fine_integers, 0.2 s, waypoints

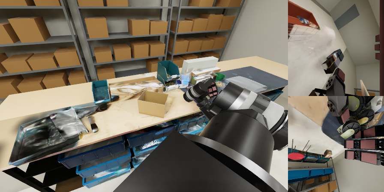R 274 -930 60, 30 -49 -82, -67 -72 18, 34, tips -25 92 160, -18 145 172, -39 144 128, -37 163 103. L 405 480 60, 94 -1 -34, -12 -94 -32, 122, tips -34 -91 164, 70 -223 214, 65 -250 189, 62 -267 155. Base. Head -44 38. Camera 89 -40 655, 56 -55 -61, -70 -72 1
27373,-92981,6050,25189,-9169,6692,3370,-2547,9168,15970,-1819,14542,17174,-3936,14363,12817,-3723,16292,10271,40479,48019,6040,-23894,4286,-16752,12200,-3422,-9092,16406,7021,-22310,21413,6483,-24996,18856,6171,-26707,15509,0,0,0,-7643,6632

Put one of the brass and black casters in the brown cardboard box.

27537,-92789,8893,25191,-9169,6691,3251,-2524,9170,15974,-1766,14587,17213,-3914,14423,12867,-3708,16352,10318,40483,48011,6042,-23893,4282,-16749,12200,-3430,-9088,16410,7017,-22309,21413,6479,-24996,18856,6167,-26706,15508,-4,-26,-1,-7634,6632
